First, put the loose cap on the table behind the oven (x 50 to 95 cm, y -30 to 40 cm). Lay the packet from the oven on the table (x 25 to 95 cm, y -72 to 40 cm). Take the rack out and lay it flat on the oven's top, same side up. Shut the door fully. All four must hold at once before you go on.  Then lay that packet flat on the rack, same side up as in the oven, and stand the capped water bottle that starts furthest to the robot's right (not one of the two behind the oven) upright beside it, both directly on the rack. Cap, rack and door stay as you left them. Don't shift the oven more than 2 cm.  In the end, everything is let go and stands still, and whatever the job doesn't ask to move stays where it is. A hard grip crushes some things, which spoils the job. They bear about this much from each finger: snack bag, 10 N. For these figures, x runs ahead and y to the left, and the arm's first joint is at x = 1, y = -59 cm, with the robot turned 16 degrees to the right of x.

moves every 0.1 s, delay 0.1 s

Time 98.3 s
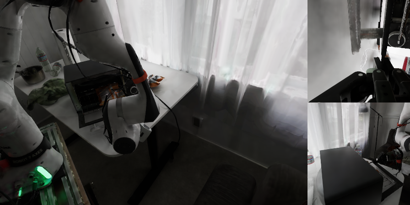C539 R463641417495537593487408536007e433504370

R509499523501495498493
R508500523501495498493
R508501522501495499493
R508501522501495499493
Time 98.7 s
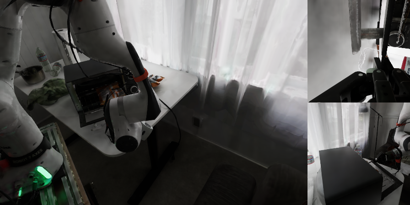C539 R463640419494537593486408536007e433504370

R508501523501495499493
R508502523500494500493
R508502523500494500493
R507503523500494500493
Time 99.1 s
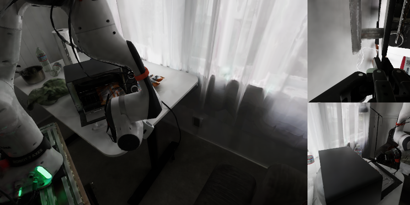C539 R464640420493537593484408535007e433504370

R500500500500500500493
hold
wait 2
R500503499498500505521
R500507498495501511521
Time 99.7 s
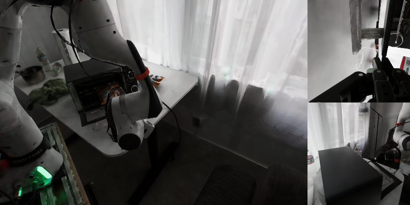C539 R464640420493537593485408536007e433504371

R501506489495500510520
R501503481497499507512
R496493473497495504500
R491486466497492502500
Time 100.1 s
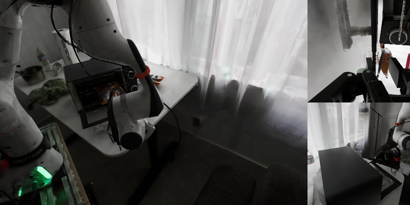C539 R465641417491540591492409540028e432503370

R476475469496486502500
R462467474495482501500
R450472484494481501500
R444479493494482501500
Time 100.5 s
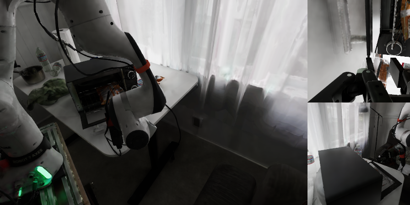C539 R459635410478544587485410542028e428498366

R442487498494484501500
R455494498496489501500
R462499499496491501500
R467501500497493501500
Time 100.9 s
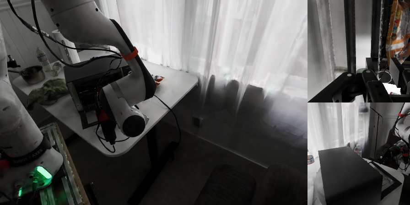C539 R447632412468548582480412543028e421493363

R469503501497493501500
R472503501497494501500
R477503502498495501500
R482503502499497501500
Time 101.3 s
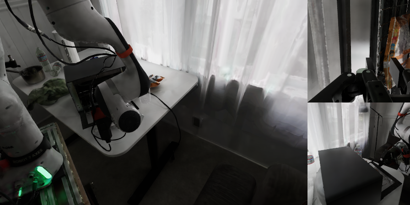C539 R440632413464549579478413544028e419492363

R485503502
R487504503
R489504504
R489505505
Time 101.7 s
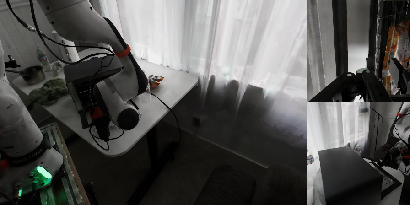C539 R437633415462549579478413544028e418492363

R490505504
R491505501
R493504499
R495504497
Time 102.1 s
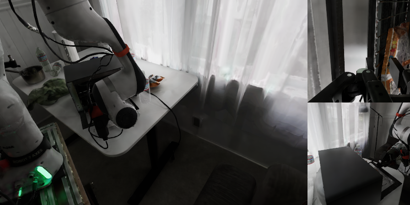C539 R436633417462549578478413544028e418492364

R495503497
R495503497
R496503498
R497502498
R499502499
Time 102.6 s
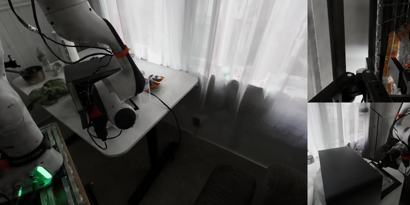C539 R435634416462549578478413544028e418492364

hold
hold
hold
R498504507499499500490
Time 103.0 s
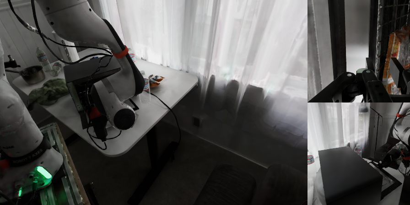C539 R435634416462549578478413544028e418492364

R496507512498499499490
R495510516498498499492
R495509513
R496508511
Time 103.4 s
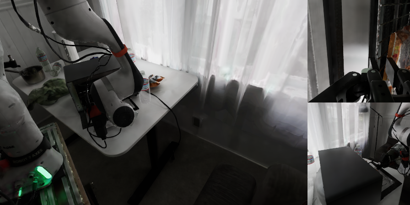C539 R433635419462550578477414545018e417492366

R498507509
R500506508
R500505509
R499505509
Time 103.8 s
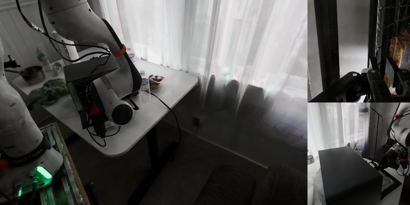C539 R432636421462551577477414545018e417492367

R500504508499500500481
R501504506499500500481
R502503504500500500484
R502503503500499501491
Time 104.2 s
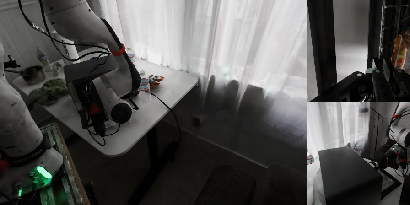C539 R431636423462551577476414545009e416492368

R502503502500499501491
R502503502500499501491
R502503502
R502503502
R502503501
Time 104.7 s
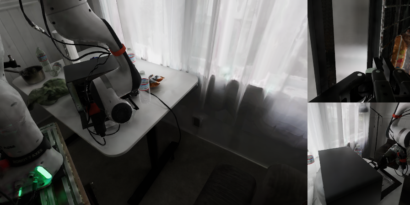C539 R431636423462551577476414545009e417492368

R502502500
R500500498502500501491
R498499496505500503491
R498499496505500502491
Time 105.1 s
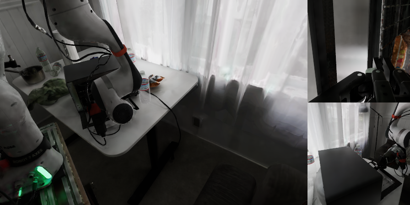C539 R431637424461550578477413544009e418493369

R499499496504500502491
R499499496
R499499496
R499499496
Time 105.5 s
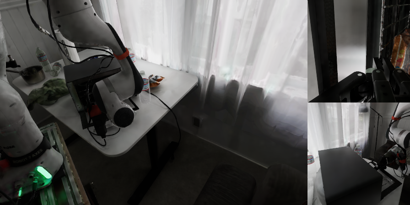C539 R431637424461547579479412542009e419494370

R499499496
R499499496
R499499496
R499499496
R499499496
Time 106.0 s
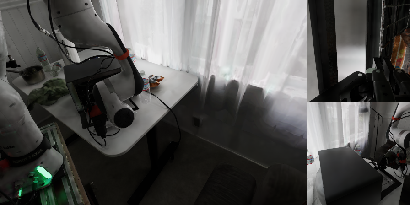C539 R431637424461546580479411541008e420495370

R499499496
R499499497
R499499498
R498499499
